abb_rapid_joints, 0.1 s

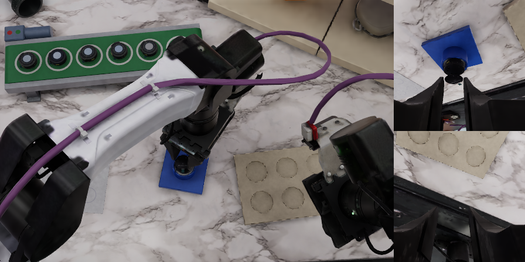R joints 32 64 49 -56 1 1, 171 -197 116, 27 17 -95, 52 -86 0, 43. L joints -43 125 104 -69 1 -12, 276 33 65, -1 0 -100, -52 -85 1, 23. Camera 23 18 853, 35 0 -94, 3 -100 1
T_ROB_R: MoveAbsJ [31.6,63.8,49.3,-56.4,0.6,0.7], vmax, fine, tool0;
T_ROB_R: g_MoveTo 42.9;
T_ROB_L: MoveAbsJ [-43.4,125.0,104.0,-68.8,0.8,-12.4], vmax, fine, tool0;
T_ROB_L: g_MoveTo 23.2;

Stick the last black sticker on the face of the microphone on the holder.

T_ROB_R: g_MoveTo 43.6;
T_ROB_L: MoveAbsJ [-43.4,125.0,103.9,-68.7,0.8,-12.4], vmax, fine, tool0;
T_ROB_L: g_MoveTo 13.0;
